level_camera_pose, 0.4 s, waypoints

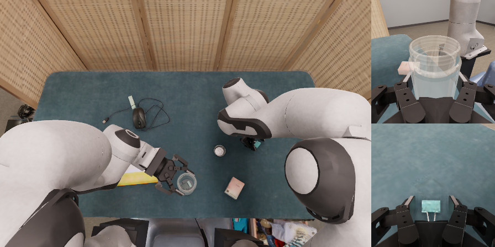R 320 855 250, 48 75 -47, -70 0 -72, 54. L 4 750 69, 81 35 -47, -50 0 -87, 64. Camera 883, 0 93 37, 100 0 0
R580714313548575453430500428054 L501688267581535453450500413064

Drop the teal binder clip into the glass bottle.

R580714313548574453430499428054 L501688267581534453450500413024
